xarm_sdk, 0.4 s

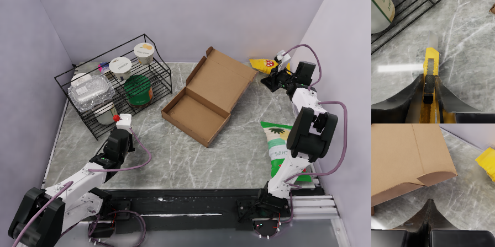R 512 -354 173, 75 56 -35, 59 -81 -1, 0. L 278 233 78, 87 -1 -50, -3 -100 -4, 18. Camera -181 21 963, 51 -3 -86, -2 -100 2
right.set_servo_cartesian([511.5, -353.5, 173.1, -178.5, -69.5, 34.9])
right.set_gripper_position(0)
left.set_servo_cartesian([278.0, 233.0, 77.7, -175.6, -59.9, -5.6])
left.set_gripper_position(177)

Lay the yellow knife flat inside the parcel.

right.set_servo_cartesian([511.5, -353.5, 173.2, -178.5, -69.4, 34.8])
left.set_servo_cartesian([285.3, 227.1, 98.1, -179.0, -62.2, -1.7])
left.set_gripper_position(0)
